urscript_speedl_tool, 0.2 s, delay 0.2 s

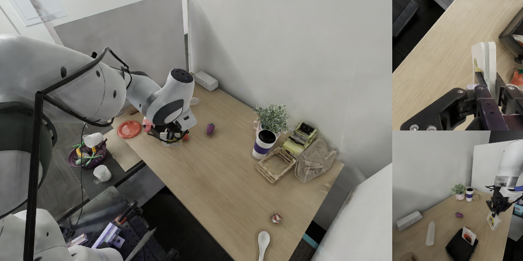R -113 648 491, -22 97 10, 9 -9 99, 14. Camera 868, 0 78 62, 100 0 0

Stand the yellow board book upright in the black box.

speedl(in_tool([0.102, 0.100, 0.002, -0.16, -0.05, 0.34]), a=5)
rq_move(255)
